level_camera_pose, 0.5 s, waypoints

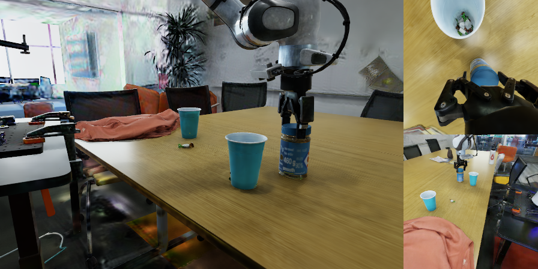R 233 158 663, 1 100 -1, -9 1 100, 87. Camera 267, 0 23 97, 100 0 0
R558540416501600499491501600087

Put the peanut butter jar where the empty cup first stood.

R560541416505600500490500600087
